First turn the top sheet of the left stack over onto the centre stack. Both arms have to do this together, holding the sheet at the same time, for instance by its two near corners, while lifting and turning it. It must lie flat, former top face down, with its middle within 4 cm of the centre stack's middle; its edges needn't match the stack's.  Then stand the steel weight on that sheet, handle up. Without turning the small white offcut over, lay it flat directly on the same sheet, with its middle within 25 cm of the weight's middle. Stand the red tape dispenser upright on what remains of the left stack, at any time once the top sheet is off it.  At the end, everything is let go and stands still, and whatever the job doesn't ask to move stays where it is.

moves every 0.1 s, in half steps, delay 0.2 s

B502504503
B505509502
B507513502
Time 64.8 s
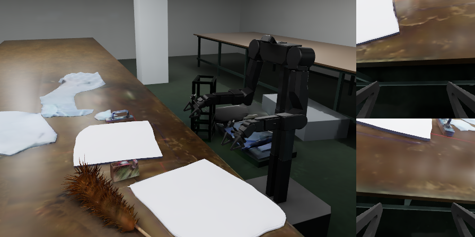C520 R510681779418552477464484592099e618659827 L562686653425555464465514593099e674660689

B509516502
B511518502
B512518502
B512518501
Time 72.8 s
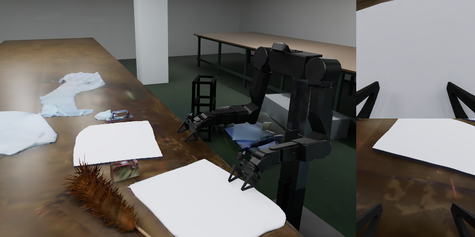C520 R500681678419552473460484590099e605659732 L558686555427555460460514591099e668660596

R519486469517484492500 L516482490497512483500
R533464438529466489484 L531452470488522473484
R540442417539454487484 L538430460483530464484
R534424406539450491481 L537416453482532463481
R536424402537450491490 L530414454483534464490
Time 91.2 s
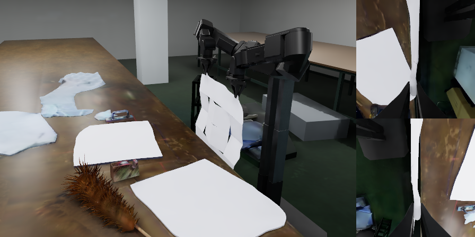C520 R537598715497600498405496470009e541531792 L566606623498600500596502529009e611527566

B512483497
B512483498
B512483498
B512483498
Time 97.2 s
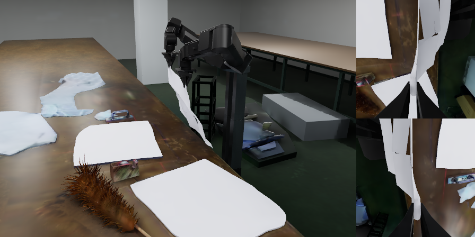C520 R483598765497600499403496476009e491531841 L505606670497600500597502523009e546527611

R500528500e500528500 L500530500e500528500
R506540502e499538497 L506540502e502540501
R509546503502500494500e507546498 L509546503e505548504
R508544503e518550502 L508544503e514550507
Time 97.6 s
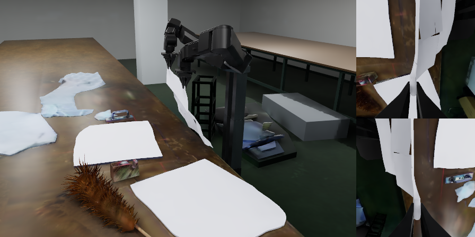C520 R481600764494600499403494476009e491532841 L504608670495600499597505523009e546528610

R498556499e516562501 L496558499e514562507
R502576501e511580499 L502576501e509580505
R506584502e511586499 L504582501e511588506
R508584503e519588500 L506586502e514592507
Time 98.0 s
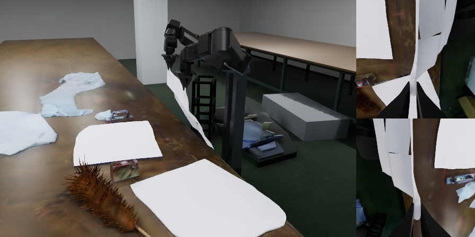C520 R482602764494600499403494476009e490535841 L505610670496600499597505522009e545530610

R506582502e525590502 L506584502e520592509
R506582502e529592502 L508584503e524592510
R508568503e533578503 L508568503e530578512
R508568503e539578503 L508568501e535578514
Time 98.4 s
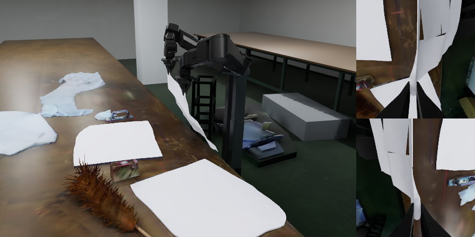C520 R482609764494600500403494476009e487541840 L504617670496600498597505522009e543537609

R503560503e539570503 L504560499e535570514
R506566502e539578503 L506566502e535578514
R504560501e539572503 L506560502e535572516
R506568502e540578501 L506568502e535578516
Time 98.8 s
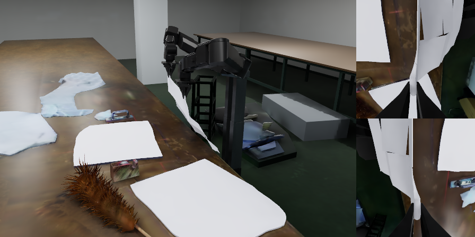C520 R482613764494600500403495476009e486545840 L505621670496600498597504522009e542541609

R506560502e542570502 L506562502e536572517
R506554502e542564502 L506556502e536564517
R505560504e542570502 L506562502e536572517
R502554501e542566502 L506558502e535568516
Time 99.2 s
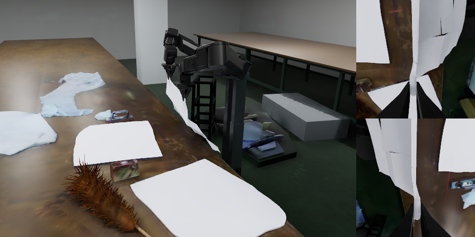C520 R482617764495600500403495476009e486548840 L504624670496600498597504522009e542544609

R504562501e542574502 L506564502e536574517
R502556501e542568502 L504560501e536570517
R504564501e542576502 L506566502e536576517
R504560501e542570502 L504560499e536570517
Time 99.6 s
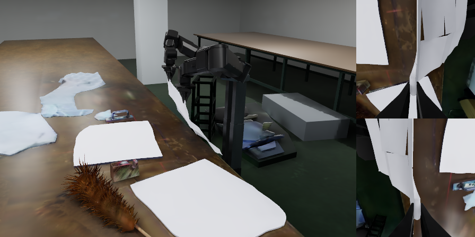C520 R482620764495600500403495476009e486551840 L505627670496600499597504522009e542547609

R503552503e542562502 L506554500e536564517
R506560502e542570502 L506562500e536572517
R502554501e542566502 L504558499e536568517
R504552501e542562502 L504552499e536562517
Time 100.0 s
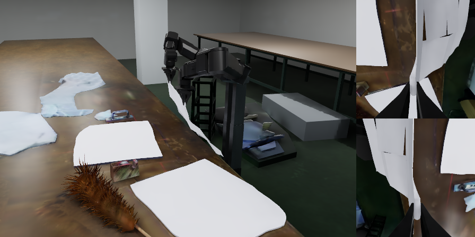C520 R482622764495600500403495476009e486554840 L505630670496600499597504522009e542550609

R502548501e540558501 L504550499e535560516
R502546501e540556501 L503546499e535556516
R502546501e536556500 L503546499e533554516
R502546501e534554499 L501546498e531554515
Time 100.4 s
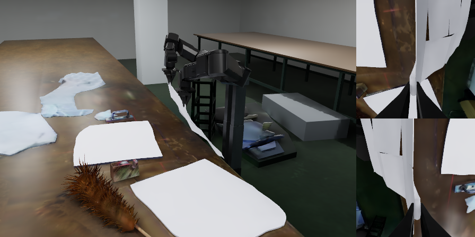C520 R482624764495600499403495476009e487557841 L505633670497600499597503522009e542553609

R499546502e532554498 L500546500e529554514
R497546501e530552500 L500546500e525554513
R498546499e526552498 L502546501e523552512
R498546499e524552498 L503546499e521552512
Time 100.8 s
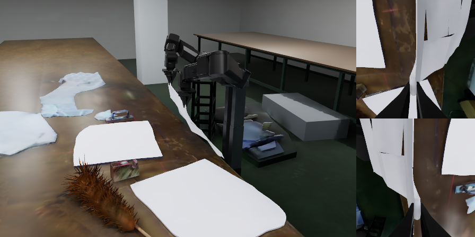C520 R483625765495600499403495475009e488558841 L505634671497600499598503522009e544554609

R498546499e520550496 L503546499e519552511
R498546499e518550498 L500546500e516552510
R498546499e516548497 L500548500e514550509
R498546499e514548496 L498546499e512550508
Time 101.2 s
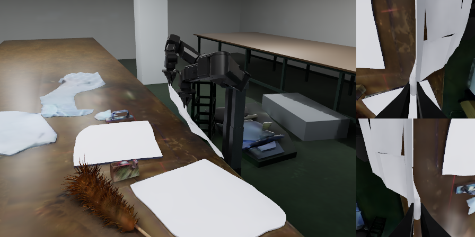C520 R483627765495600499403495476009e490560841 L506635671497600499598503522009e545555610

R496544499e512546496 L498546499e511548506
R498542499e510544497 L496544499e509546505
R498540499e508542496 L496542499e507544505
R496540499e503540497 L496540499e503542503
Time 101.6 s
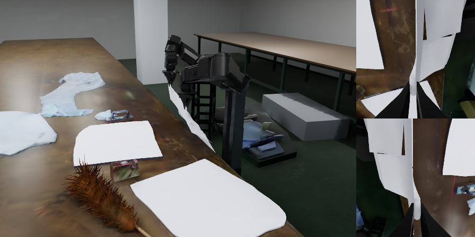C520 R483628765495600499403495476009e490561841 L506636671497600500598503522009e546557610

R510530501501498490500e508528496 L509530503502500494500e506530506
R508510501e521514501 L505510504e518514510
R504506501e523512502 L504508501e518514510
R504504501e523512502 L504508501e518514510
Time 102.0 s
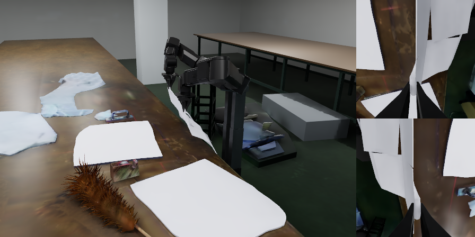C520 R482632764495600499403495476009e488564841 L505640670496600499597505522009e544560610

R504504501e523512502 L504506501e518512510
R504504501e523512502 L504506501e518512510
R502504501e523512500 L504506501e518512510
Re522510499 L504506501e518512510
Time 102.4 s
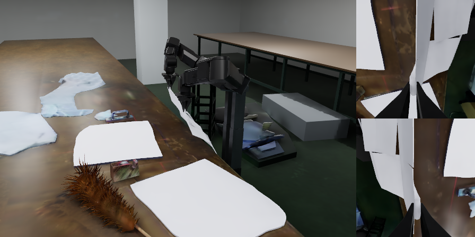C520 R482632764495600499403495476009e489564841 L505640670496600499597505523009e544560610

Re522510499 L502506501e518512510
Re522510499 L502504501e519510511
Re522510499 Le519510511
hold
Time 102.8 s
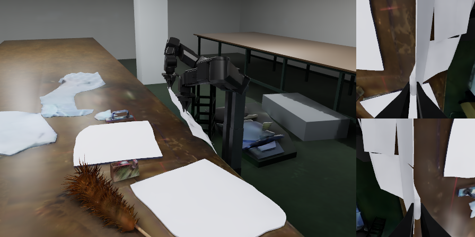C520 R482632764496600499403496476009e489564841 L505640670496600499597504522009e544560610

hold
hold
hold
hold
hold
